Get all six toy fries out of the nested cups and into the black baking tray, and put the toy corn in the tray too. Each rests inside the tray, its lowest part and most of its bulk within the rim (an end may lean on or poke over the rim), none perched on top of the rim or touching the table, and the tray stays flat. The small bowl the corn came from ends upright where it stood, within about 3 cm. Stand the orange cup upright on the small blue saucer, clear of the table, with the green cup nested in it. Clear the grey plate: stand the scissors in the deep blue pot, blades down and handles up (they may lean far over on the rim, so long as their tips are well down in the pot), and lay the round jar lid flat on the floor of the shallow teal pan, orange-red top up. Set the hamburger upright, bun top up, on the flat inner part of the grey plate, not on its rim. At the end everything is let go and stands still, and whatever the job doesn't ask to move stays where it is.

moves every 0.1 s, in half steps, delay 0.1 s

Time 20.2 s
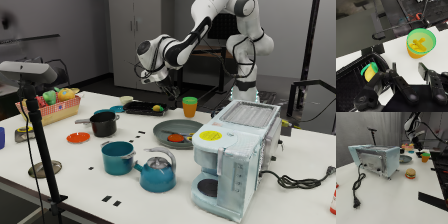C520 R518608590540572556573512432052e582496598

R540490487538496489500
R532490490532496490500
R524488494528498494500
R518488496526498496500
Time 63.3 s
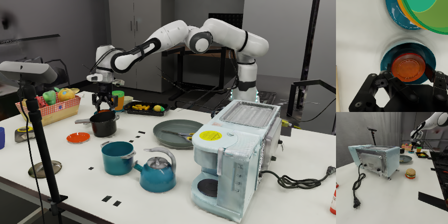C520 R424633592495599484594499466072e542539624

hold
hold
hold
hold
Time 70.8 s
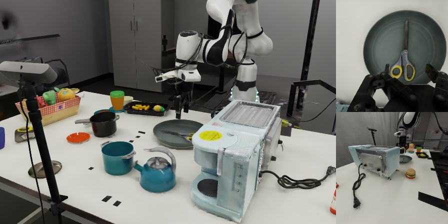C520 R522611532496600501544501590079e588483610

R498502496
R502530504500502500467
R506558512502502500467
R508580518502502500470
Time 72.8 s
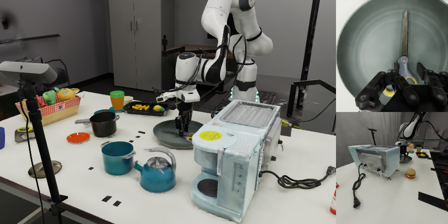C520 R524633536500600503544498590046e581492604

R486508494498500506500
R490508496498500506500
R494506496
R498504498
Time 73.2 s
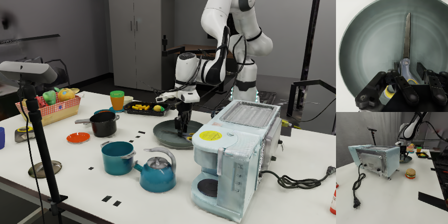C520 R523633535497600502544500590046e581492603

hold
hold
hold
hold
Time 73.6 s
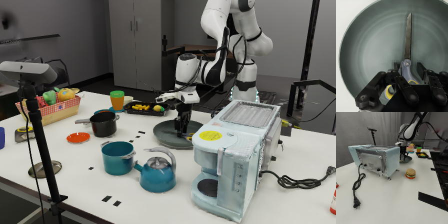C520 R523634535497600502544500590046e581492603

R502498500500500500460
R502498500500500500460
R502498500500500500460
R502498500500500500466
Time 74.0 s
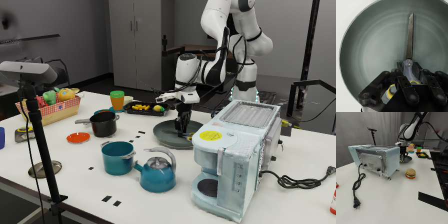C520 R523634535497600502544500590029e581492603

R500498502500500500471
R500498502500500500471
R502498502500500500471
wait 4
R502476502
R502452502
R500428500500502500490
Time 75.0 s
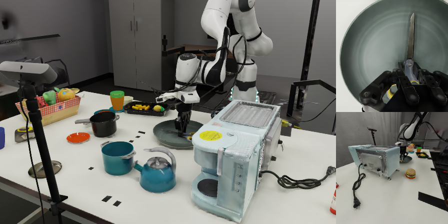C520 R522633534496600501544501590028e582491604

R504412504500504500490
R492402488492516500490
R478398470484526502490
R469416456480532500490
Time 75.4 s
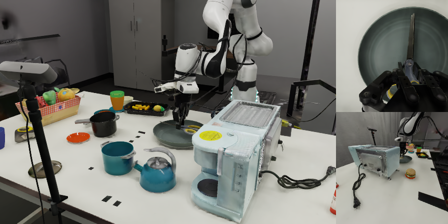C520 R519620531493600497549507587028e584487607

R457434447480532500490
R453454445482530500490
R447466437480528500490
R441474429478530498490
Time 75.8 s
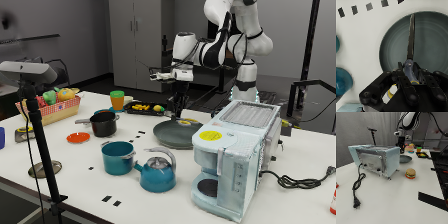C520 R512609523489599487563517576028e586486608

R437482427478528498490
R431488421476530498490
R427490417474530498490
R437494425476526498490
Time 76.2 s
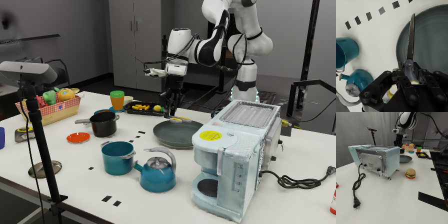C520 R504604513486597478573525563028e583489606

R435492425474528496490
R433488421470532496490
R443492435476526496490
R441492431472526494490
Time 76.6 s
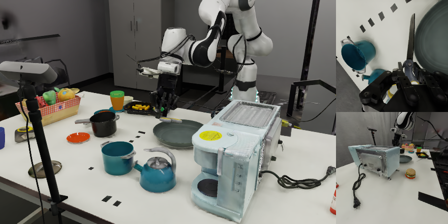C520 R497602506482594470580531551028e580492604

R439490427468530492490
R433486419464534489490
R431484419462536489490
R431484419460536487490
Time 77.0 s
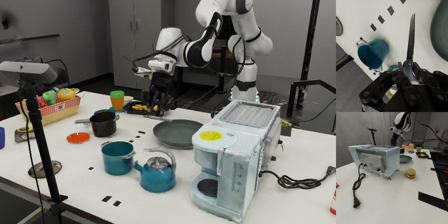C520 R490598497479589459588536532028e577497601

R431486419458534485490
R433486423456534485490
R431486425456534483490
R433486429456532483490
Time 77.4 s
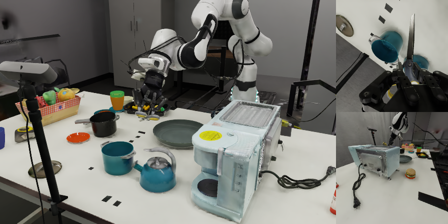C520 R482595488475581447593535510028e572503599

R433486429456532481490
R431484431454530481490
R431484433454530479490
R431484435454528479490
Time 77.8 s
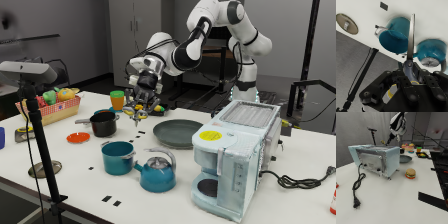C520 R475591479473572436596527489028e568510598

R433486443458526479490
R437488449462522483490
R448492465472516488490
R454494471474514490490
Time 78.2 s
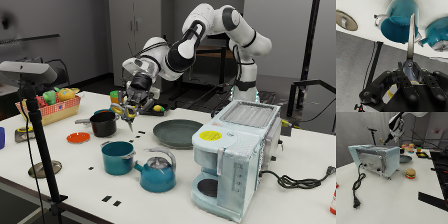C520 R469589471471562428595516475028e563518596

R458494475476512490490
R460492477478510490490
R460494481478510490490
R460494483480510490490
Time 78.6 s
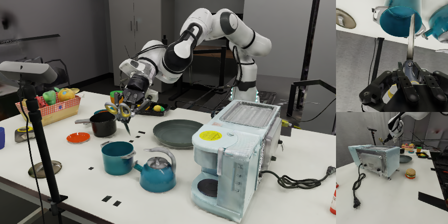C520 R467588468470558424595511471028e562523595

R462496485480510492490
R462496485482510492490
R466498490484508492490
R470498496488506494490
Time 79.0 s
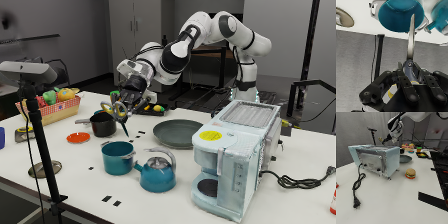C520 R465587466469555422594507468028e561526594

R474500498490504496490
R478500500492504496490
R480502502492504496490
R482502502492502496490
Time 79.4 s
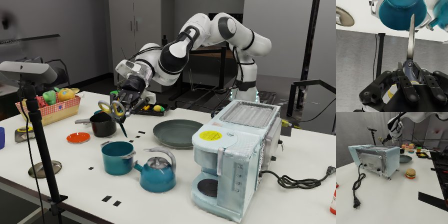C520 R464587466469554422594506466028e561528594

R484504502494502498490
R488504504
R494502502
hold
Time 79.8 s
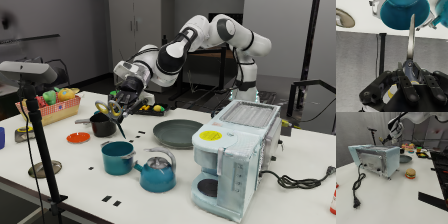C520 R461587466468552421594503465028e560530594

R502498498
R504498500
hold
hold
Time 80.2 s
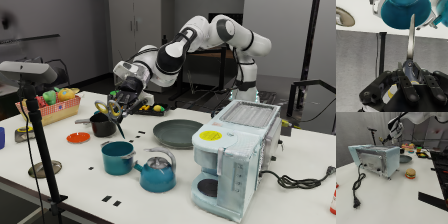C520 R461587466469552420594504465028e560531594

hold
hold
R486506486502510496490
R472512472502520494490
R478542476502518494490
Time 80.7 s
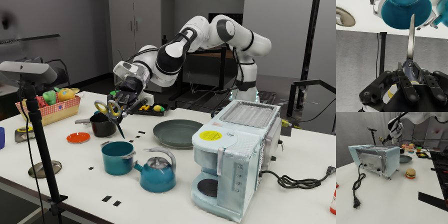C520 R459587466467553422592502462028e560533593

R492568478502514498490
R502586490502508500490
R494574504500508502490
R490562510500506502490
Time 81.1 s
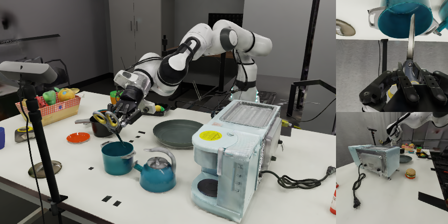C520 R460599464464554424591501458028e562540589

R494548508
R496538506
R496532506
R496526506
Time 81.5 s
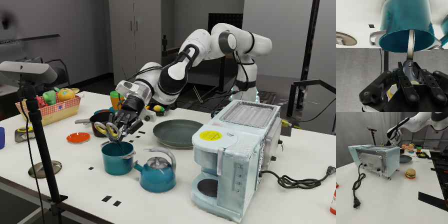C520 R460606466464554424590501457028e562544589

R496522504
R498520504
R498518502
R498516502
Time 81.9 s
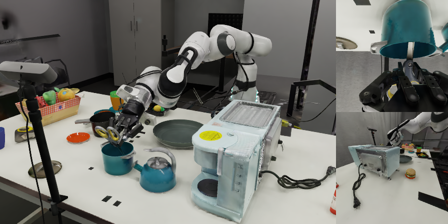C520 R460610467464554424590501457028e561546590

R498516502
R498512502
R498508502
R496504500
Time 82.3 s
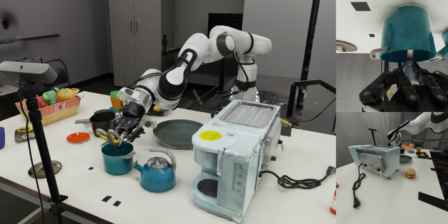C520 R461612467463554424590501457028e561547590

hold
hold
hold
R498500500500502504514
R498500500500500504514
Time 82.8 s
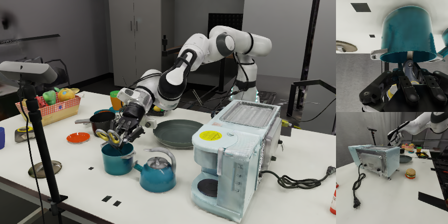C520 R460612467463554424590501457028e561548590

R500500500500500502514
R500500500500500500507
R508488518
R516478532
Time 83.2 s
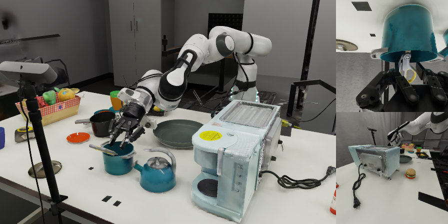C520 R460612467462553424590502456042e560547591

R533472550506498498500
R551466565512494498500
R577468573522488496500
R597476579530486496500
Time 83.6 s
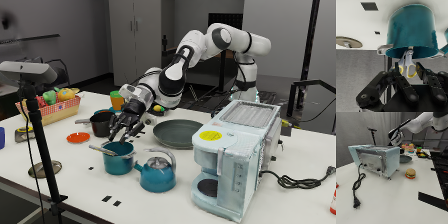C520 R461608472461552424590504456042e558538595

R607486586536484495500
R611496596538486495500
R609502606540488495500
R606506612540488495500
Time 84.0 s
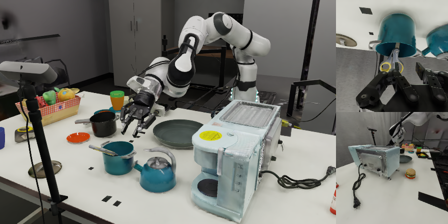C520 R474605477467561428593510466042e559522599

R583506597532494492500
R583504597532494490500
R587502599532492490500
R595500601536490491500
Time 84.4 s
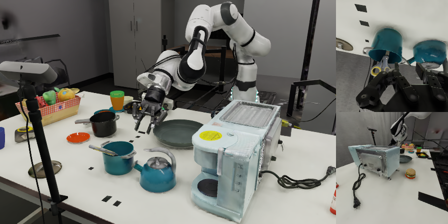C520 R486606486471571435596516475042e566509601

R577496589528494490500
R579494591528496490500
R583494595530494490500
R591498601532492490500
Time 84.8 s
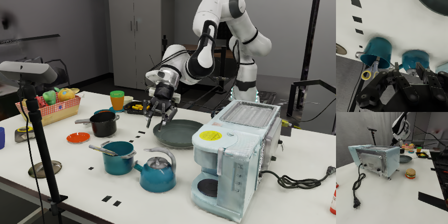C520 R496606492476578442597518484042e573500602

R573494589526496490500
R577492589524496490500
R583492591526496490500
R591494595528494490500
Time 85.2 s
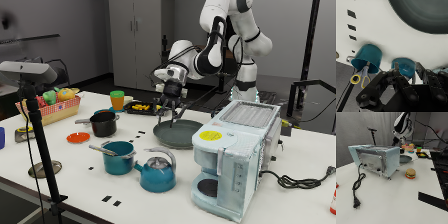C520 R505606497480583448598518491042e579494603

R575492585522498490500
R577490585522498490500
R581490589522496490500
R589492593524496490500
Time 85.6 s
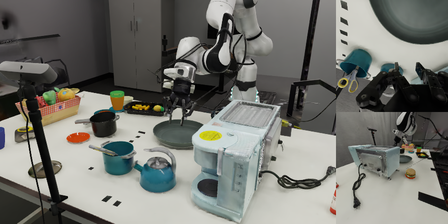C520 R516607503484588456598517499042e586488605

R573490581520500492500
R577488581518500492500
R581490583520498490500
R591492589520498490500
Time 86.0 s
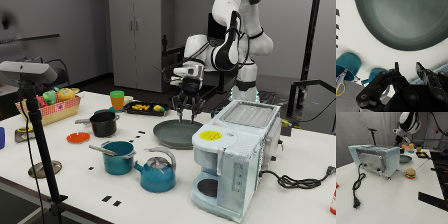C520 R527607508488592462598516507042e591484607

R571488579516502492500
R573488579516502492500
R579488581518500492500
R589490583518500490500
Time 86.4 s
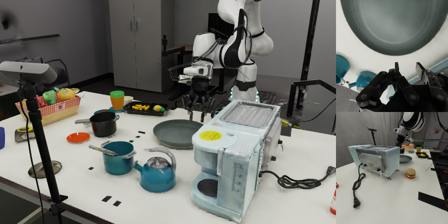C520 R538608513491594468598514513042e596480610

R571488575514502492500
R575488575514504492500
R579490577514504492500
R589490579516502492500
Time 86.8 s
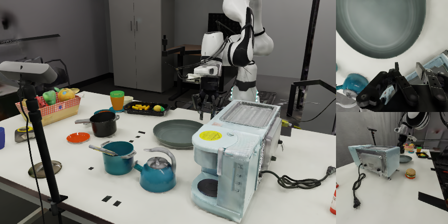C520 R549608518494596472598511518042e601477614

R571490571512504494500
R573488569512504494500
R579488571512504494500
R589490573514504492500
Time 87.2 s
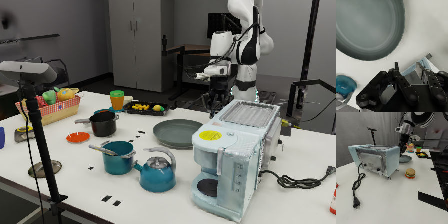C520 R560609522496597477597509522042e605475617

R571488565512506494500
R575488567512504494500
R579490569512504494500
R587492571512504494500
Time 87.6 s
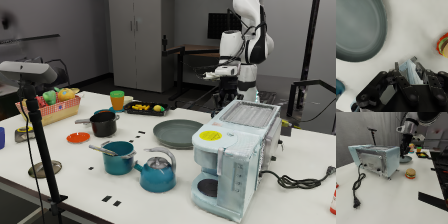C520 R573609526499598481596506526042e609473621

R575490565510504494500
R567488563510506494500
R555488561510506494500
R549488559510506496500
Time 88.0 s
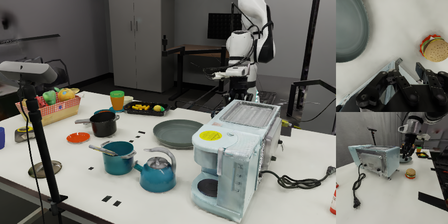C520 R583610530501599484595503530042e612472623

R543488555508508496500
R537488553508508496500
R529490550508508496500
R525490548508510496500
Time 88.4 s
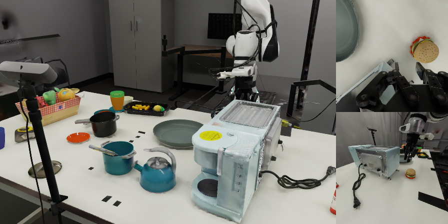C520 R588610532502599486595502531042e613471625

R523490546506510496500
R523488544506510496500
R523488544506510496500
R519488542506510496500
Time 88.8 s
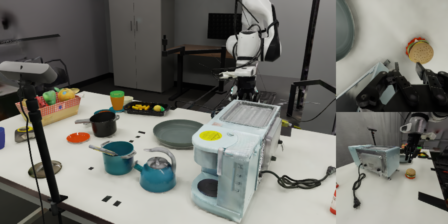C520 R590610533503599487595502532042e614471626

R513488540506510498500
R509488538504512498500
R505488538504512498500
R503488538504512498500
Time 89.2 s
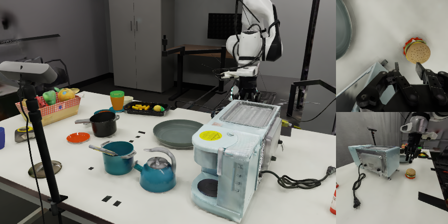C520 R592610533503599488595501533042e615470627

R503488538504512498500
R502488532504510498500
R500490522502506498500
R498492512
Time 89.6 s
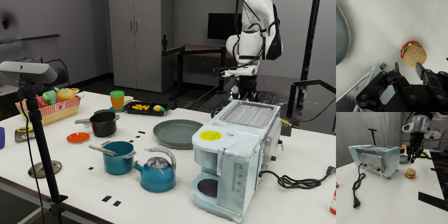C520 R592609538503599490596500529042e616470630

R496496504
hold
R500504496
R502504494
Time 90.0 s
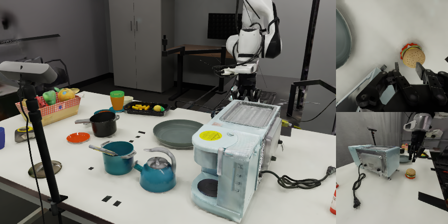C520 R592608539503599489596500527042e617469631

R502504494
R500504494
R498504496
R498504496
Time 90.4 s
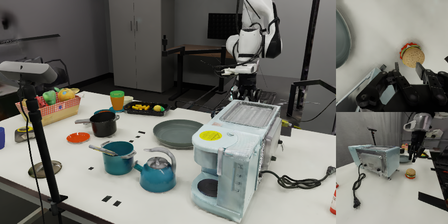C520 R592608539503599489596500527042e617469631

R498504496
R498504494
R498504494
R498502494
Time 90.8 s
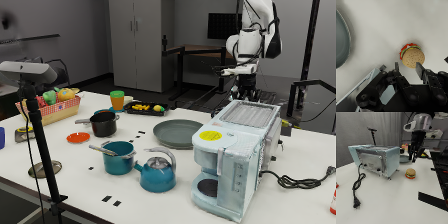C520 R592609539503599490596500528042e617469631

R498500494
R498500494
R500498496
hold
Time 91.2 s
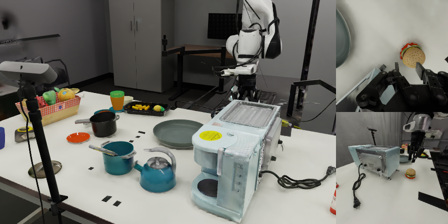C520 R592609538504599490596499528042e616470630

hold
hold
hold
R508504500500502500540
R514508502502504502540
